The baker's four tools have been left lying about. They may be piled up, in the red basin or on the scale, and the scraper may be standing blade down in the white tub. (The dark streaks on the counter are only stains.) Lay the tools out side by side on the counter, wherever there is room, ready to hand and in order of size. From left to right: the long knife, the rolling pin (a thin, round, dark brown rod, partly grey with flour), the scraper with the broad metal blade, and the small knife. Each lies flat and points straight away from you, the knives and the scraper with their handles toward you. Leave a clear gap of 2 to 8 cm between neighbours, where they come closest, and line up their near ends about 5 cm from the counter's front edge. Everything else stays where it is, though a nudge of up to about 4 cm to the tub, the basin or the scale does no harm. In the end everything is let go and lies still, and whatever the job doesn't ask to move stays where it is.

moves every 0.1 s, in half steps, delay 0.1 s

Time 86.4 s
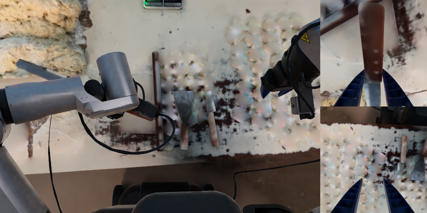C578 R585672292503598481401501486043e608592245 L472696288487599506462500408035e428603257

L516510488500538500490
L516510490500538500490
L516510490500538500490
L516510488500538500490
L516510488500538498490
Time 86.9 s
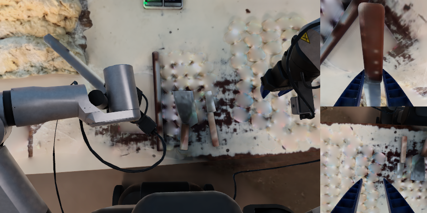C578 R585672292503598481401501486043e608592245 L476698286489599510432500427035e428603258

L518510489500538498490
L516510490500536500490
L516510488500536500490
L516516488496538497490
L516520490494538497490
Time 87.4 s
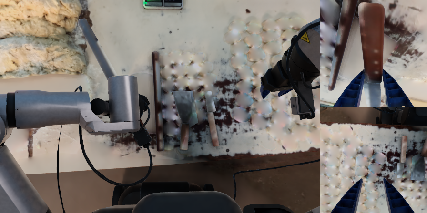C578 R585672292503598481401501486043e608592245 L480701283494599512411500455035e427605258

L511526492490534497490
L513530492489534494490
L511536492486532496490
L512538490486530496490
L509524493492516497490
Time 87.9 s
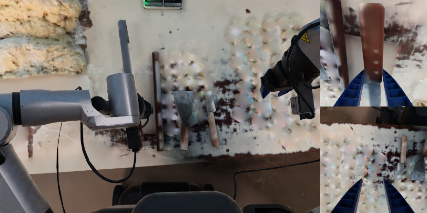C578 R585672292503598481401501486043e608592245 L483709281500600503401500486035e427610260

L505522497496506499490
L502524498
L500526498498504500490e499528506
L500522498e497526504
L502518498498504500490
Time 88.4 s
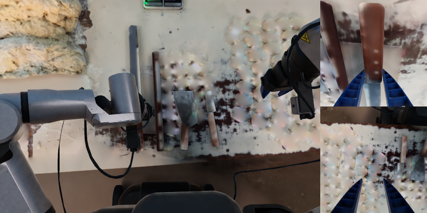C578 R585672292503598481401501486043e608592245 L483715281500600501401500490035e428615261

L502512498
L502512500
L502512498500502500490
L500512498
L500512498498502500490
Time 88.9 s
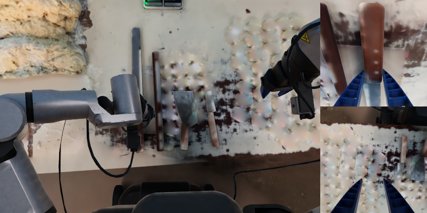C578 R585672292503598481401501486043e608592245 L484717281500600501400500492035e428617262

L500508500
L500504498
hold
hold
hold
L500502498500500500521
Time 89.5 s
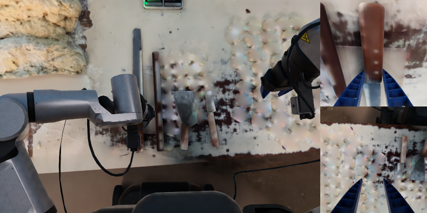C578 R585672292503598481401501486043e608592245 L484718281500600500400500492035e428618262

L500502498500500500521
L500484500500500500518
L500468500
L495434505
L487412504
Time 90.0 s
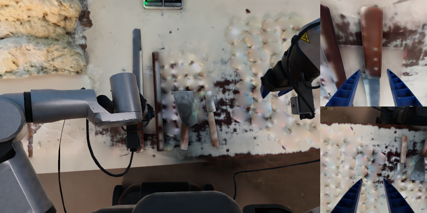C578 R585672292503598481401501486043e608592245 L483712280499600499400499492056e426614260

L465406515
L445412518
L426418521
L420422522
L415424524
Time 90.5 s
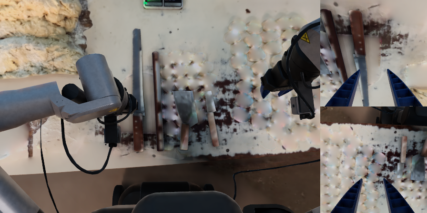C578 R585672292503598481401501486043e608592245 L470692283499600499400499493056e416605252

L417424526
L417424526e465466448
L415424524e471468451
L447454514
L485484506
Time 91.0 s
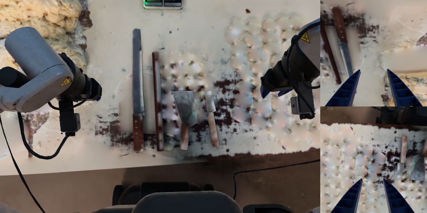C578 R585672292503598481401501486043e608592245 L449674289500600500400500493056e407599240

hold
hold
hold
hold
hold
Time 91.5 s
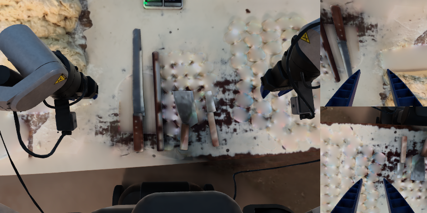C578 R585672292503598481401501486043e608592245 L448673289500600500400500492056e406598239

hold
hold
hold
hold
hold
